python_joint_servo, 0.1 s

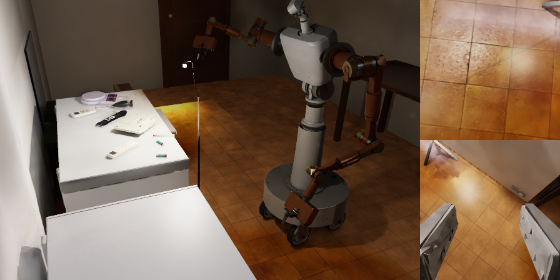R joints 56 -55 -1 -100 102 95 -52, 385 -777 206, 49 29 -82, 51 -86 0, 35. L joints 73 98 -93 -81 9 44 -17, 528 457 -315, 49 -1 -87, 0 -100 1, 84. Base. Head -53 46. Camera 1506 1484 850, -42 -79 -45, -88 47 0
right.servo_j([0.969, -0.953, -0.022, -1.747, 1.785, 1.659, -0.915])
right.gripper.move(0.035)
left.servo_j([1.277, 1.712, -1.630, -1.419, 0.159, 0.775, -0.291])
left.gripper.move(0.084)
base.move(0.000, 0.000, 0.000)
head.move(-0.927, 0.798)

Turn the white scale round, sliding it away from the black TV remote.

base.move(0.008, 0.005, 0.011)
